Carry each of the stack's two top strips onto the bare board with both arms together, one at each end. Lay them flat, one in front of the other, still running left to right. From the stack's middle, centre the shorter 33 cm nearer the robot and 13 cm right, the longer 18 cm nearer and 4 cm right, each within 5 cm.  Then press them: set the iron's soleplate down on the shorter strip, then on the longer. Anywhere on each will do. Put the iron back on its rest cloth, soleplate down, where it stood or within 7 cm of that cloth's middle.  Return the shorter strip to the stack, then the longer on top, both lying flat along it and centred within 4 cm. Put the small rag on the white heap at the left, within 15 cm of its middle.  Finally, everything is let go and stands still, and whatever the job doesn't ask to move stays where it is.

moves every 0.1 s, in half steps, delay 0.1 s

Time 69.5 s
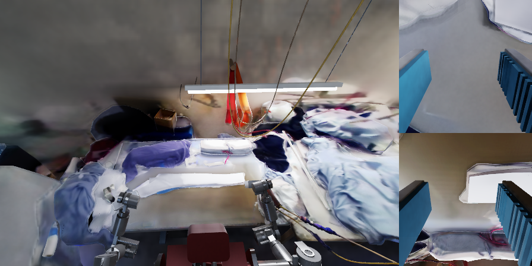C545 R596784403496588547400500492046e602756317 L392784367479593532582499557045e403759299

hold
hold
hold
hold
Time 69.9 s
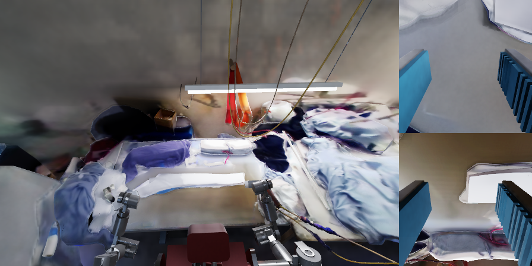C545 R596784403496588547400500492046e602756317 L392784367479593532582499557045e403759299

hold
hold
hold
hold
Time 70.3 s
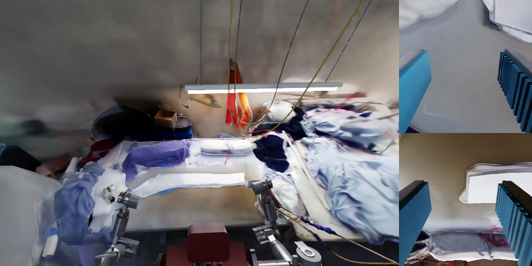C545 R596784403496588547400500492046e602756317 L392784367479593532582499557045e403759299

hold
hold
hold
hold
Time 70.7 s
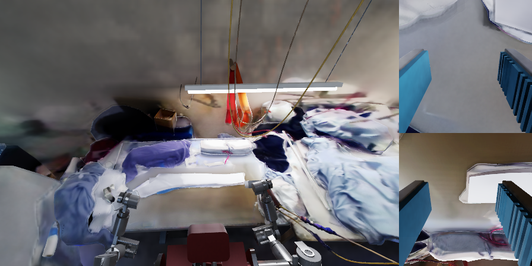C545 R596784403496588547400500492046e602756317 L392784367479593532582499557045e403759299

done
